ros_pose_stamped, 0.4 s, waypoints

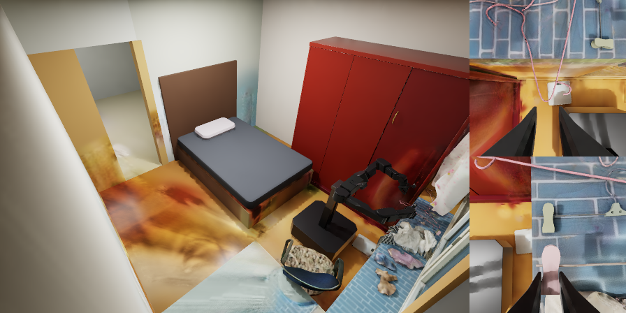R 618 191 70, 3 52 -85, 100 -3 2, 20. L 486 410 132, 50 1 -87, 1 -100 0, 24. Base. Camera 670 -1973 1852, -62 50 -61, 63 78 0
right_pose: {position: {x: 0.6182, y: 0.1909, z: 0.0704}, orientation: {x: -0.688, y: -0.673, z: -0.200, w: 0.184}}
right_gripper: {position: 0.0196}
left_pose: {position: {x: 0.4862, y: 0.4100, z: 0.1316}, orientation: {x: -0.966, y: -0.003, z: -0.259, w: 0.002}}
left_gripper: {position: 0.0244}
base: {forward: 0.0000, left: 0.0000, turn_left: 0.000}

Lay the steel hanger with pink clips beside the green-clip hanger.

right_pose: {position: {x: 0.6193, y: 0.1936, z: 0.0472}, orientation: {x: -0.688, y: -0.669, z: -0.201, w: 0.194}}
right_gripper: {position: 0.0000}
left_pose: {position: {x: 0.4862, y: 0.4100, z: 0.1315}, orientation: {x: -0.966, y: -0.004, z: -0.258, w: 0.002}}
left_gripper: {position: 0.0249}
